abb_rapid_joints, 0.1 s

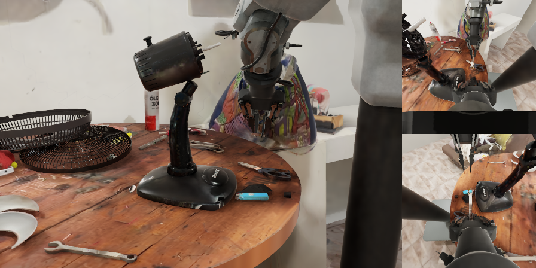R joints 48 44 -119 126 66 -20 -6, 285 -57 113, 2 45 -89, 100 -1 1, 14. L joints 131 20 -68 -129 -48 22 22, 273 109 169, 5 -59 -81, -100 -9 0, 24. Camera 205 997 411, 21 -94 -28, -97 -22 1
T_ROB_R: MoveAbsJ [48.5,44.4,-118.8,126.4,66.5,-19.8,-5.6], vmax, fine, tool0;
T_ROB_R: g_MoveTo 13.8;
T_ROB_L: MoveAbsJ [131.5,19.7,-68.2,-129.0,-48.2,21.8,22.3], vmax, fine, tool0;
T_ROB_L: g_MoveTo 24.2;

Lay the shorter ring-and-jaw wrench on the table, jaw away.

T_ROB_R: MoveAbsJ [44.7,46.5,-116.1,126.9,68.1,-19.8,-2.5], vmax, fine, tool0;
T_ROB_R: g_MoveTo 0.0;
T_ROB_L: MoveAbsJ [132.9,26.3,-70.2,-128.6,-50.0,22.1,21.7], vmax, fine, tool0;
T_ROB_L: g_MoveTo 26.1;
